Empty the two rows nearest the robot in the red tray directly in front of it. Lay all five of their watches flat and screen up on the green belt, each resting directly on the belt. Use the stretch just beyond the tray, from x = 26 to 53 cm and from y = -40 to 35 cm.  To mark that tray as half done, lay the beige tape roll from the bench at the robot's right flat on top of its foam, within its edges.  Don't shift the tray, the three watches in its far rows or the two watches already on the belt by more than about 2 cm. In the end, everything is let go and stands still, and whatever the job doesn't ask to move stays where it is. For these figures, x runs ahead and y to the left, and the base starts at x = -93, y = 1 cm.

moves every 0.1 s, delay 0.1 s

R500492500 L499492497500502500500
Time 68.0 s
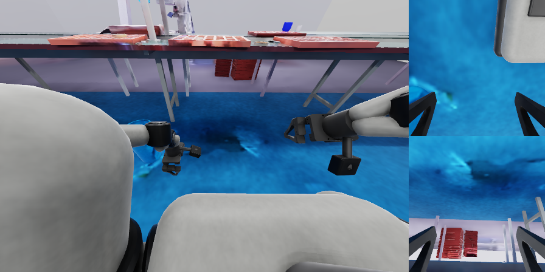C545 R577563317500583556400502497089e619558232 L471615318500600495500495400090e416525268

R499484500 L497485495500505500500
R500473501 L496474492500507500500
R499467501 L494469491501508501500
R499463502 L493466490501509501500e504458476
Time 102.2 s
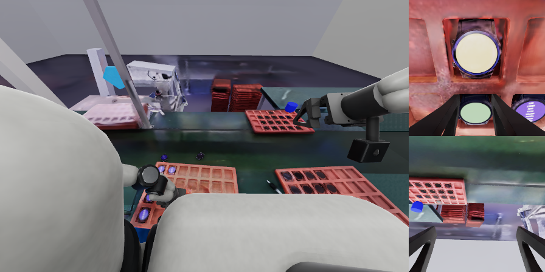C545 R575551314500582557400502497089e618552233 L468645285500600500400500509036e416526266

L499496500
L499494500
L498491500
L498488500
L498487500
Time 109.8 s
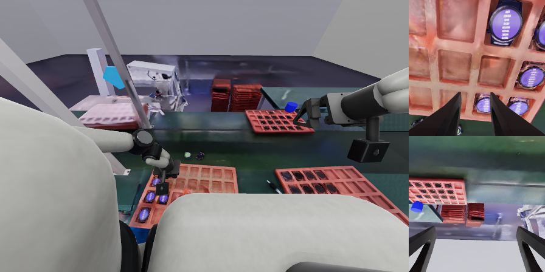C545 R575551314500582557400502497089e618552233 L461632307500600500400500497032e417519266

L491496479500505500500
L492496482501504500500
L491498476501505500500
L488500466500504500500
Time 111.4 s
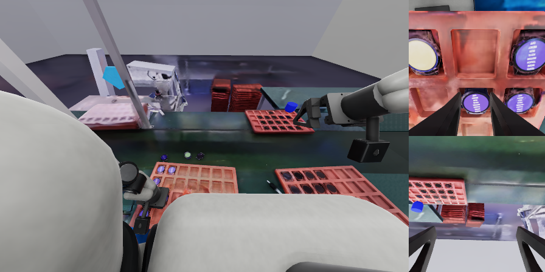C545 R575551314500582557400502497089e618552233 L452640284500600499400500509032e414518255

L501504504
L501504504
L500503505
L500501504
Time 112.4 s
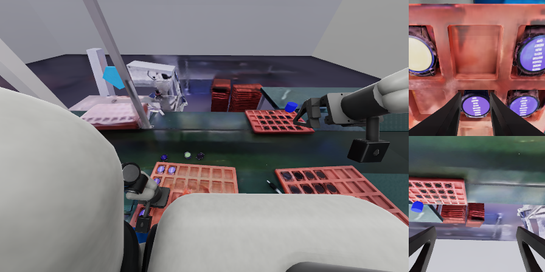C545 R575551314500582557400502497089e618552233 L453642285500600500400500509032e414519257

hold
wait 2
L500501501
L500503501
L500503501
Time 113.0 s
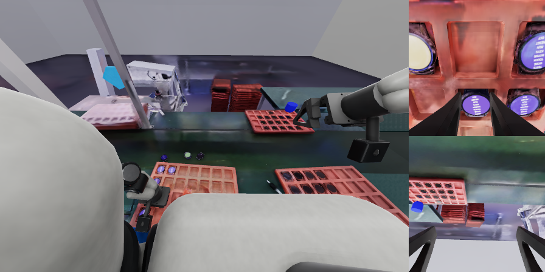C545 R575551314500582557400502497089e618552233 L452643286500600500400500509032e414520257

L500503500
L500503501500500500507
L500503501500500500507
L501502501
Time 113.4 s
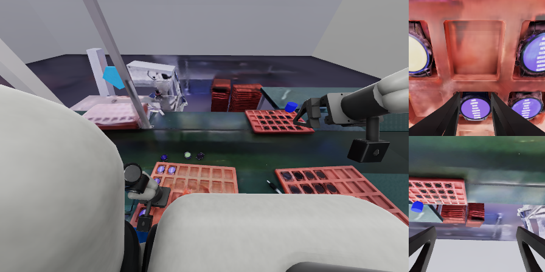C545 R575551314500582557400502497089e618552233 L452644286500600500400500509038e414521259

L501501501
L500501501
L500502501
hold
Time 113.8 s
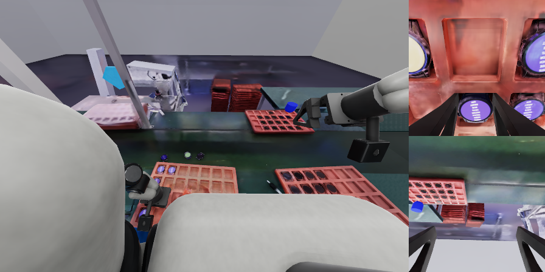C545 R575551314500582557400502497089e618552233 L452645286500600500400500509038e414522259

hold
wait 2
L500499500500500500495
L500499500500500500495
L500499500500500500492
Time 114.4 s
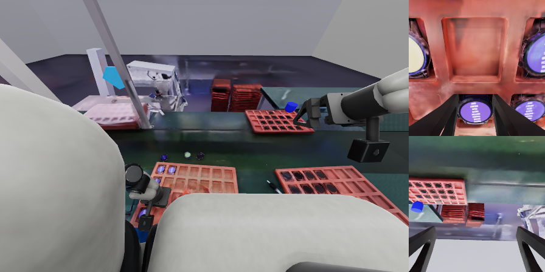C545 R575551314500582557400502497089e618552233 L452645286500600500400500509038e414522260

L500499501500500500495
L500499500500500500495
L500498500500500500506
L500496499
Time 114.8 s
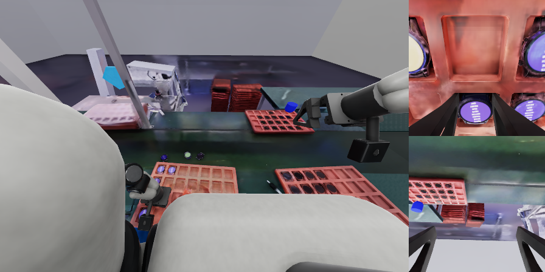C545 R575551314500582557400502497089e618552233 L453645287500600500400500509037e414522260

L500493499
L499491499
L499488500
L500487500
L500484505
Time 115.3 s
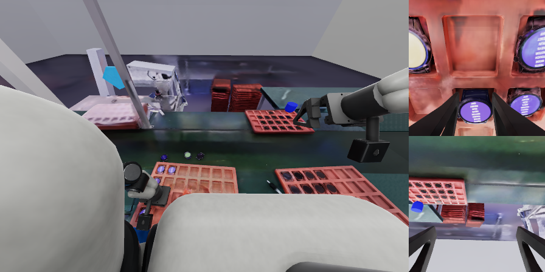C545 R575551314500582557400502497089e618552233 L452642287500600500400500509037e414520258

L500482508
L502484522500497500500
L502486534501495501500
L502491538501492501500
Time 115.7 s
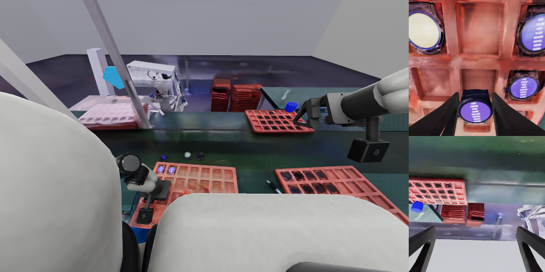C545 R575551314500582557400502497089e618552233 L454637294502600499400502505037e415518259

L502496536500489501500
L503498535500488501500
L503500520500493501500
L502501515499493500500
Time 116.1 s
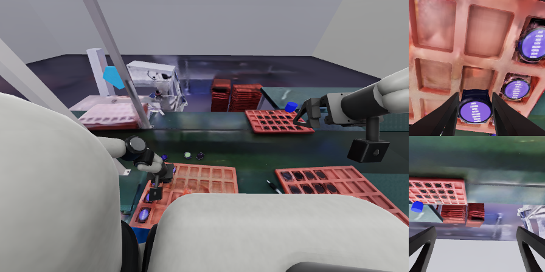C545 R575551314500582557400502497089e618552233 L455635307501600501400501491037e416520264

L501501519499490500500
L501499528500489501500
L504499527500489501500
L503501525499488501500
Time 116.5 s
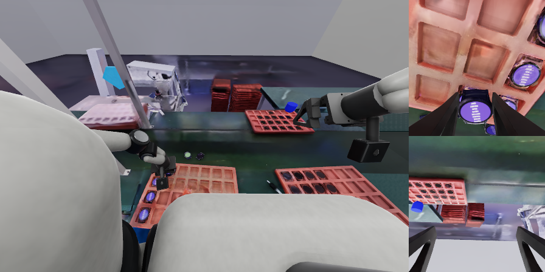C545 R575551314500582557400502497089e618552233 L456635318501600501403501475037e417523269

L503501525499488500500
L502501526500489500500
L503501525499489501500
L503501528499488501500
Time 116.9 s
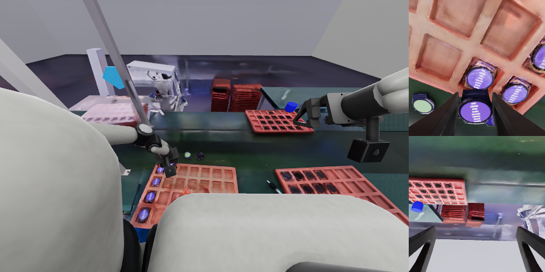C545 R575551314500582557400502497089e618552233 L457636329501600500409501459037e419527275

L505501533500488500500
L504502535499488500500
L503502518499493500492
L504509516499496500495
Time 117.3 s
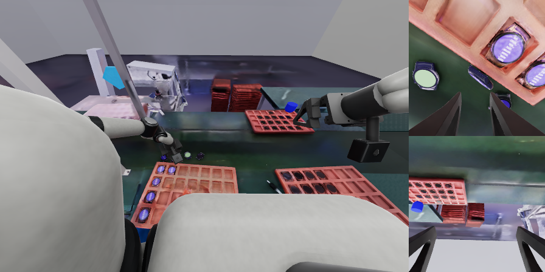C545 R575551314500582557400502497089e618552233 L458636341501600501416501446030e422531281

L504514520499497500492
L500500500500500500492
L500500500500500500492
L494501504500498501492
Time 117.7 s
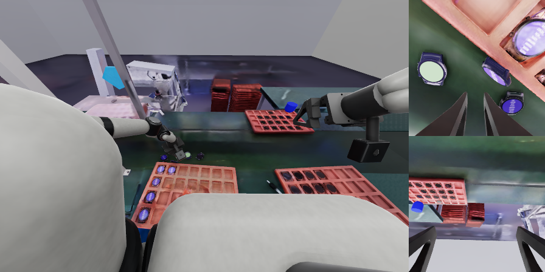C545 R575551314500582557400502497089e618552233 L459639344501600500417501444017e424534284

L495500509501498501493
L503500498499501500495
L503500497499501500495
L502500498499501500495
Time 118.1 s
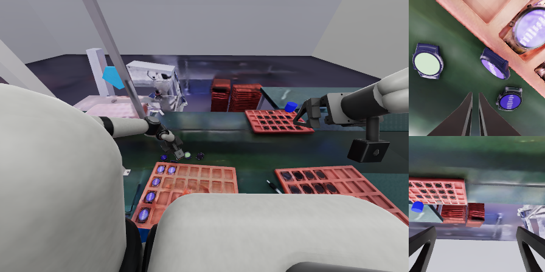C545 R575551314500582557400502497089e618552233 L457639348500600502419501441002e424534284

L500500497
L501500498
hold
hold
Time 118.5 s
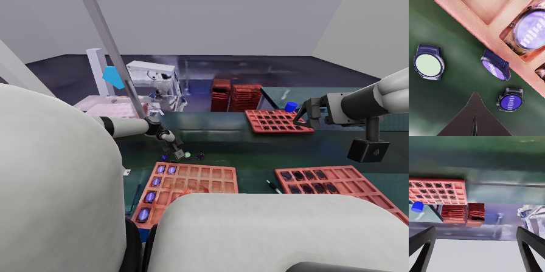C545 R575551314500582557400502497089e618552233 L458639347501600501419501442000e425535285

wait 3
L500498498497504502540
L501497496494507505540
L502496499492510507540
L503494501491512507526
L502492505493510506513
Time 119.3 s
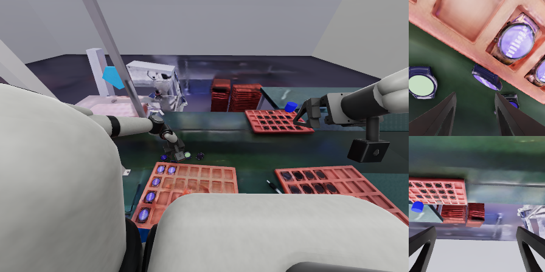C545 R575551314500582557400502497089e618552233 L458640343492599488412487455053e428536288

L502493504495507504505
L501494503496506504500
L500495503496506505500
L502494504495507504500
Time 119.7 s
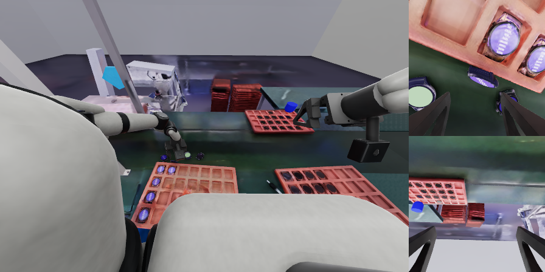C545 R575551314500582557400502497089e618552233 L459639342483597481409477466057e432538292

L502494504495507504500
L502495503496506504500
L502496501495506504500
L503495501493509505500
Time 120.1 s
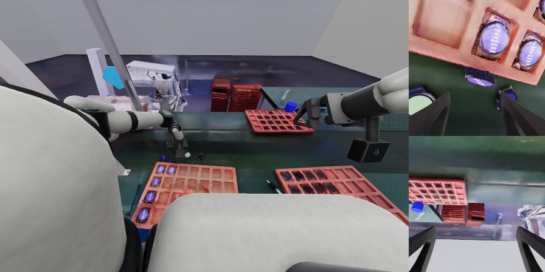C545 R575551314500582557400502497089e618552233 L459638342475593475408469478057e437540296

L504496500491511506500
L506497499491510506500
L507499498492509505500
L504499499496505502500
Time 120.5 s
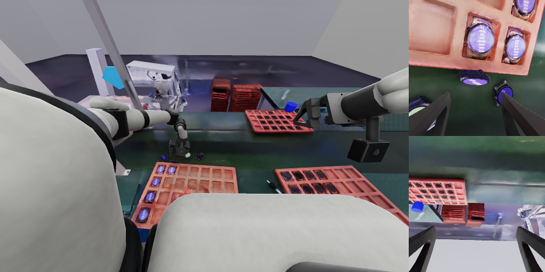C545 R575551314500582557400502497089e618552233 L459637341462587468409458496057e444542300

L503499500e508496504
L500498501e505494502
L498497503
L502495505
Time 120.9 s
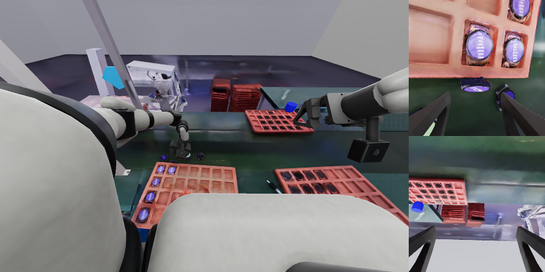C545 R575551314500582557400502497089e618552233 L459638340460586467409458498057e446542301

L502496504
L501497503
L501498502
hold
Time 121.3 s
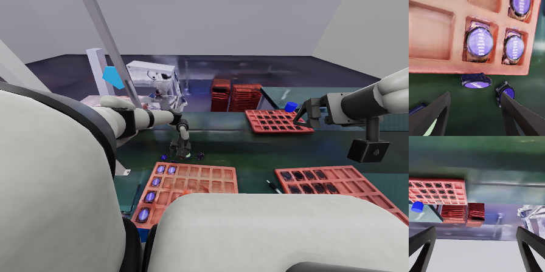C545 R575551314500582557400502497089e618552233 L460638341461586468409458498057e446542301

hold
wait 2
L497504499
L494509498
L492513497500499501500
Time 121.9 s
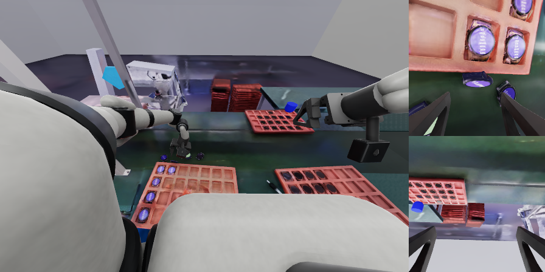C545 R575551314500582557400502497089e618552233 L459638342462587469409459497057e447542301

L493514494
L495513494e504502501
L497508496e505499501
L496505497
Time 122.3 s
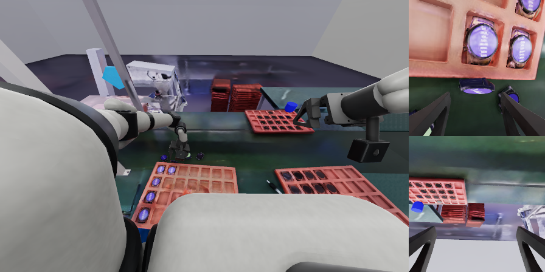C545 R575551314500582557400502497089e618552233 L457643340462587467409459496057e447544301

L498503500
L496504499
L496505497
L497504497
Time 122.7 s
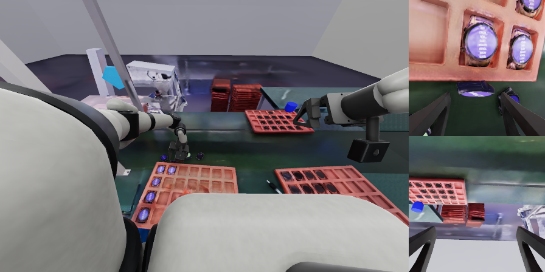C545 R575551314500582557400502497089e618552233 L457644340462587468409459496057e448544302

L497505496
L496507495
L496506496
L497504496
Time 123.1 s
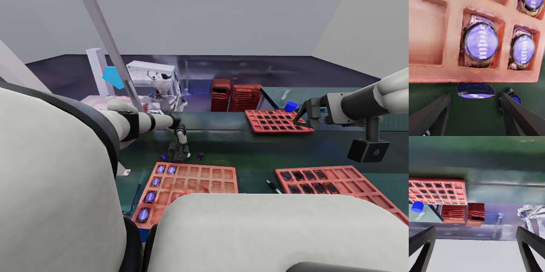C545 R575551314500582557400502497089e618552233 L456645340462587468409458496057e448545301

L498502497
L499502498
L499502498
L499502497
L498502498
L499501499
